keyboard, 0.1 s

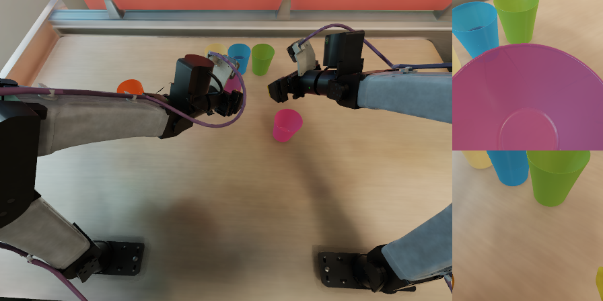R 164 442 426, -44 60 67, 84 1 54, 92. L -2 433 385, 50 50 71, 82 0 -58, 69. Camera 549, -2 91 41, 100 2 0

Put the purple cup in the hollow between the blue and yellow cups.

R> d3 r6 s26 e2 L> f2 w19 q3 x3
